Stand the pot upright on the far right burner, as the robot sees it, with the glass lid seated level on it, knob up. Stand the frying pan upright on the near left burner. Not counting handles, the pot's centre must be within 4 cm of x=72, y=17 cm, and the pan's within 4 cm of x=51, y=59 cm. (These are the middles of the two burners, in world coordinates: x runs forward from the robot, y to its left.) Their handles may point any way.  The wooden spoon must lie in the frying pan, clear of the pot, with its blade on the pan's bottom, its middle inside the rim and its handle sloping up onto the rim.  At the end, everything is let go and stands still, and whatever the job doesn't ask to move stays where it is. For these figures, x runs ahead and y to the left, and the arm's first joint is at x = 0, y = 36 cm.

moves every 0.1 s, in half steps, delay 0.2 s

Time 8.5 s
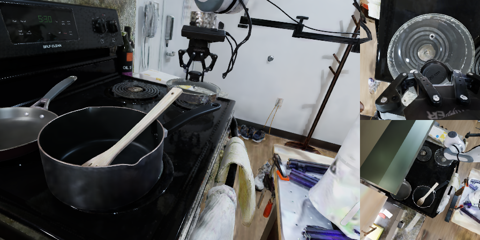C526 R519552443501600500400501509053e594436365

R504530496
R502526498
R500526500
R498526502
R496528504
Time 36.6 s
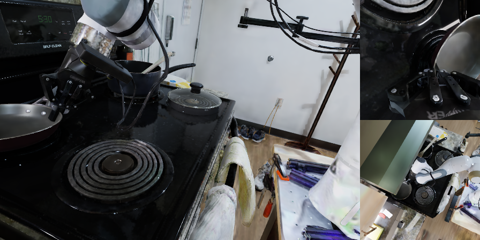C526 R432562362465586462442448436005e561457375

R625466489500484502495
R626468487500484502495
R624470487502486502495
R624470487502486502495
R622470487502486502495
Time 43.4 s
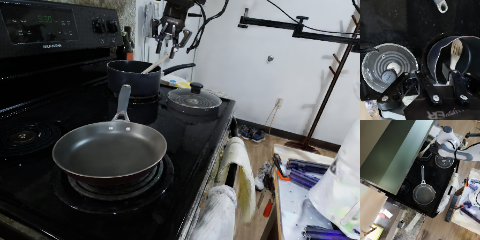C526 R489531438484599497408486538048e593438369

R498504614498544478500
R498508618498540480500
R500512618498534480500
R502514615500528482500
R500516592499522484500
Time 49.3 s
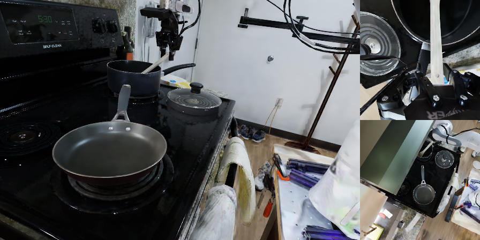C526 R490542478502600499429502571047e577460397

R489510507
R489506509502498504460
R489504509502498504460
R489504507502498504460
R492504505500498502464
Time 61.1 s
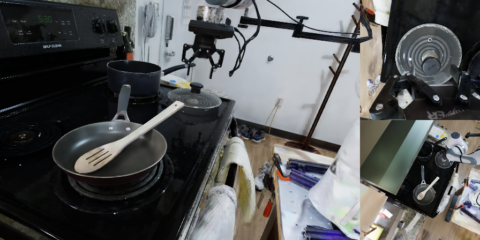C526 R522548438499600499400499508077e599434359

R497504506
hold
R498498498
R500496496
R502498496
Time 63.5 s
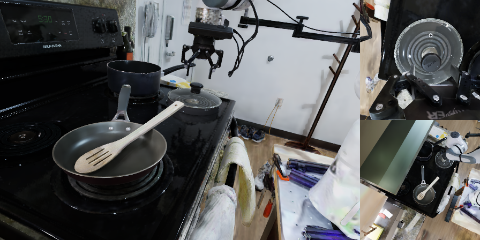C526 R522549441500600500400500505077e598435362

R500516500
R500532500
R498544502
R495550506
R493552507
R491548509
R489536511
R489530511
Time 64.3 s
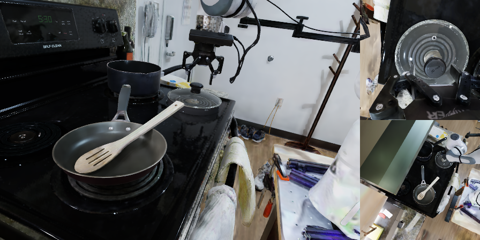C526 R523555439500600499400501505077e598435363

R489528511
R489528511
R489532509
R489528509
R489522509
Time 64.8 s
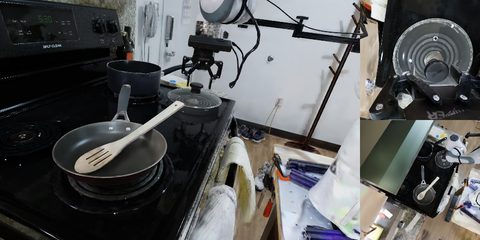C526 R523558439500600499400501505077e597435365

R489516509
R489510509502500500460
R491508507502500500460
R491504507500500500460
R493502507500500500460
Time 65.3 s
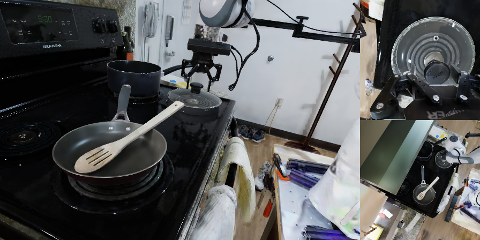C526 R523561440500600500400500505069e596436366

R495502506500500500460
R497502506500500500460
R497502506500500500460
R497502506500500500460
R495502506
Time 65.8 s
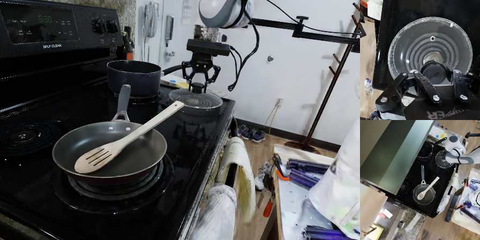C526 R522561440500600500400500505053e596436367

R495502506
R497502506
R498502504
hold
R498484502
R498466500
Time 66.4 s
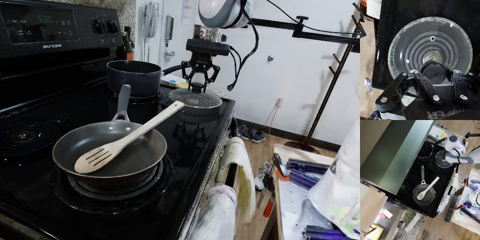C526 R522561441500600500400500505053e596436367

R496438500
R494410499
R492386499
R494370495
R495364490
R495364486
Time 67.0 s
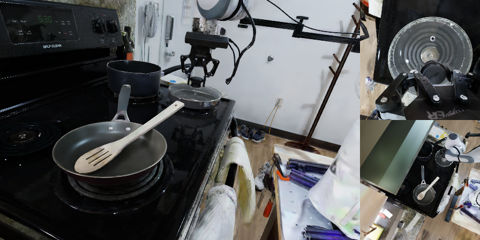C526 R520554443501600500400501505053e596436366

R489368483
R481372484495498506490
R463384489495498508490
R447396491495498510490
R430416496495498512490
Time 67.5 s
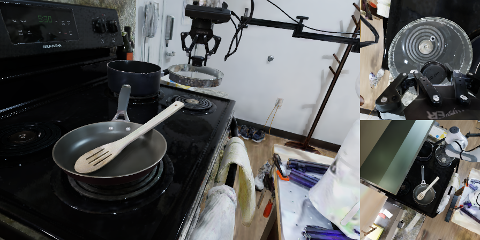C526 R518535444502600502400502506053e598434361

R416434501493498513490
R405454504493498513490
R397468507491500513490
R395474509493500513490
R392472513493500513490
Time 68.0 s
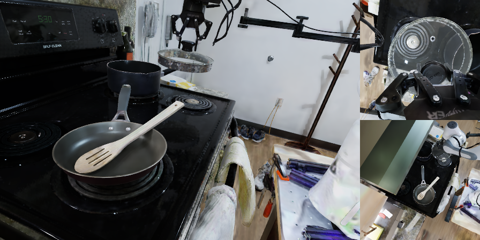C526 R507526447497600504400496505053e596436364

R392468515495498514490
R394466519497498514490
R394464521499498512490
R396464523499498512490
R394462523499498512490
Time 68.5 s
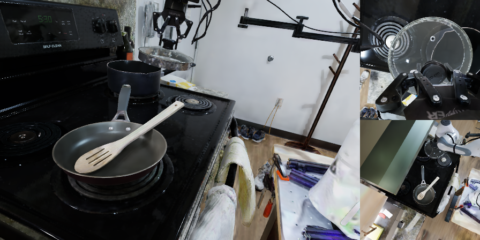C526 R489526450490599501401490506053e589441374

R400462521499498512490
R422462515499498510490
R435466512499500508490
R445470509499500508490
R449470508499498506490
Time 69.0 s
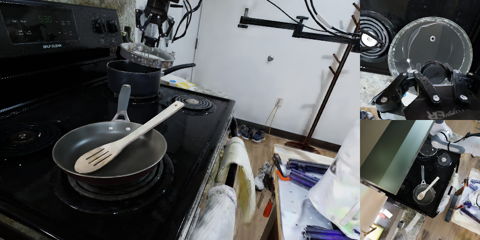C526 R473527454484599502401484506053e581448383

R455470504499498506490
R466466503
R474468500
R480470498
R482472498
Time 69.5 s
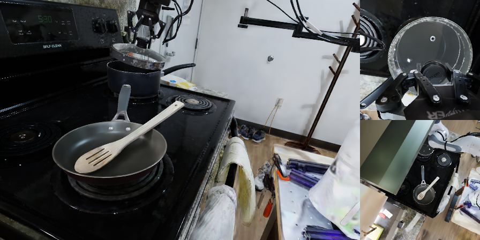C526 R466529456482598502402482506053e576452387

R482472496
R482474498
R484476497
R488474497
R492472497
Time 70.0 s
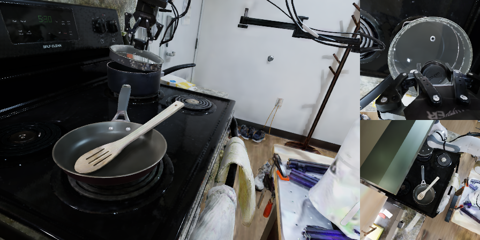C526 R464531457482598502402482506053e575454388

R494470497
R494468497
R496470496
R499474494
R501482492
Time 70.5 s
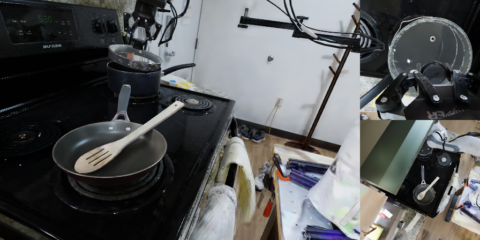C526 R462530458482598502402482506053e574455388

R501488490
R503494492
R505496494
R504498496
R504498496
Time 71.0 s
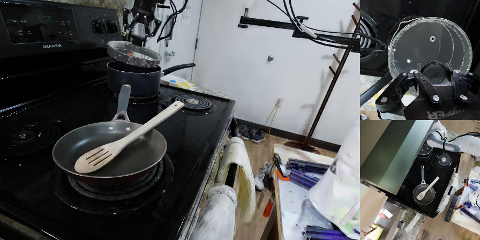C526 R462528457481598502402481505053e574455388

R504498496
R502508496
R503518494
R501528494
R499536494
R502530496
R506524501
R510518503
R514514503
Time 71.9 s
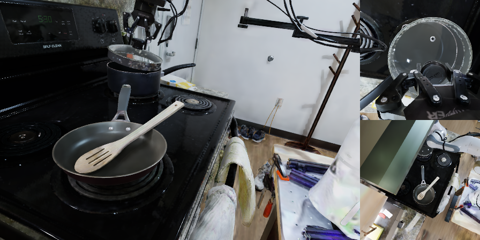C526 R463531456483599500402483505053e574455388

R518510504
R520508502
R520510502
R518512502
R514514501502500500490
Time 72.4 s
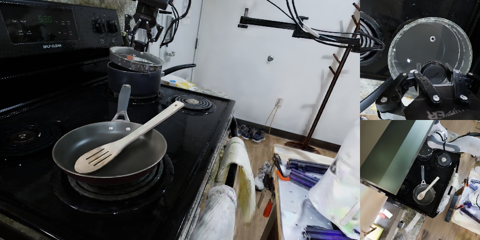C526 R464532456482598500402482506053e575454388

R512516501
R510518501502500498490
R510518503
R508522505503500492490
R504524504503500486490
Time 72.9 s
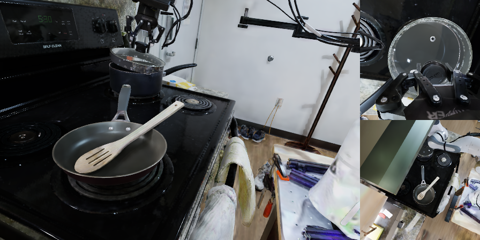C526 R466533455483598500402483506053e576453387

R501526506502500482490
R497528510502500478490
R489530515504502476490
R484532519504502476490
R482538520506504480490
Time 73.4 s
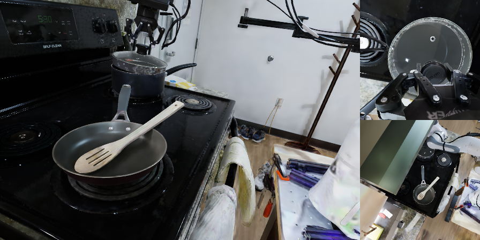C526 R467534453488599498401488504053e574454388

R484542521505504486490
R484546521505504490490
R484546517505504492490
R485546515505504492490
R485544511505502492490
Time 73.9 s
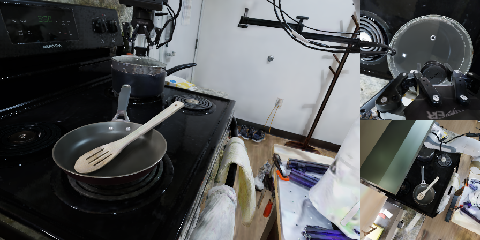C526 R466537454497600498400497504053e569459390

R485542509505502492490
R487542509505502492490
R487544509505502492490
R487544509505502492490
R487544509505502494490
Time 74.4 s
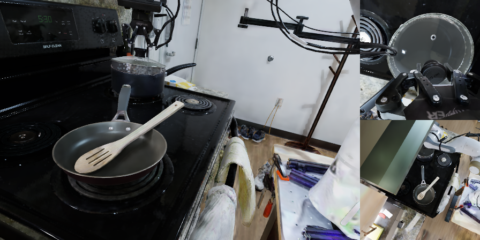C526 R465538455497600498400498504053e568461390

R487544509505502494490
R489544509505502494490
R489544507505502494490
R491544507503502494490
R493544507
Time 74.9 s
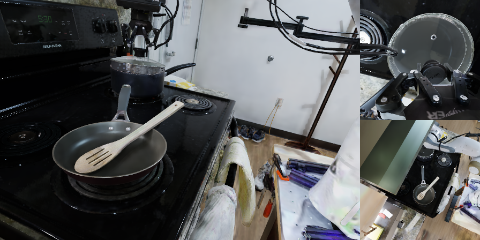C526 R465538455498600499400498504053e567461390

R493544507
R493544507
R493544507
R495536506
R495528506
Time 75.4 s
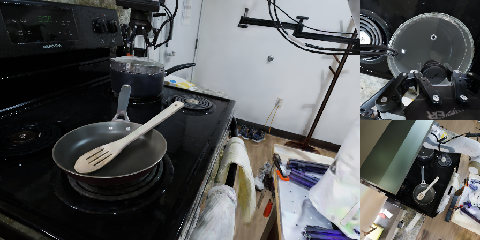C526 R465538455499600499400499504053e567462390

R495520506
R498512504
R498504504
R498496504
R498488502
R500480504
R500472504
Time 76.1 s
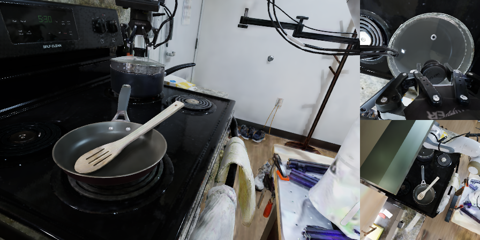C526 R465538455499600499400499504053e566462391

R499468506
R499466506
R501466506
R501474506
R501482506
